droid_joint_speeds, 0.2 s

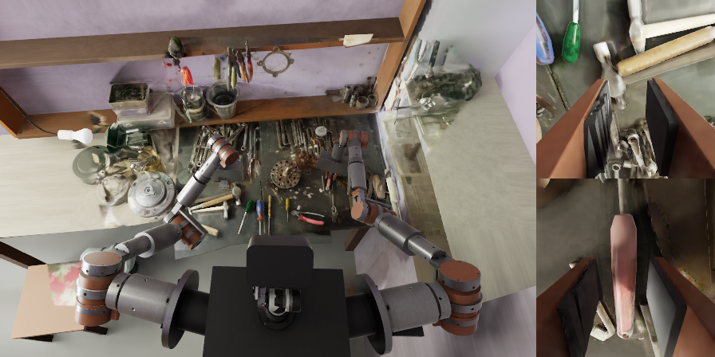R joints -41 97 120 -45 -25 89 13, 620 -246 31, 0 0 -100, -28 -96 0, 28. L joints -128 -99 118 -90 -14 125 133, 496 205 150, 0 -1 -100, 1 100 -1, 21. Camera -149 17 1300, 51 1 -86, 3 -100 0

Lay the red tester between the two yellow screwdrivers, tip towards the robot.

[0.00, 0.00, 0.00, 0.03, 0.00, -0.03, 0.01, 0.62, 0.00, 0.00, 0.00, 0.00, 0.00, 0.00, 0.00, 0.73]
